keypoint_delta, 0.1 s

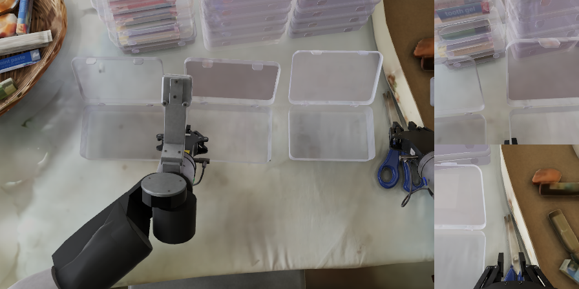R 342 824 226, 1 79 62, 100 0 -1, 21. L -58 835 224, 3 79 61, 100 1 -5, 3. Camera 889, 0 97 23, 100 0 0

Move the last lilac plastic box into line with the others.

R500500500495500500504500500 L501525505489499502498499500
